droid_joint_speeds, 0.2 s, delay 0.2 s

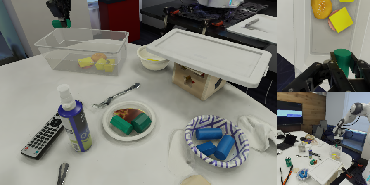R joints -30 42 5 -102 -6 144 27, 591 -275 174, 0 1 -100, 75 66 0, 27. Camera 844 420 405, -51 -57 -65, -74 67 0

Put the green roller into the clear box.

[-0.03, 0.04, 0.00, 0.04, 0.04, 0.00, 0.00, 1.00]
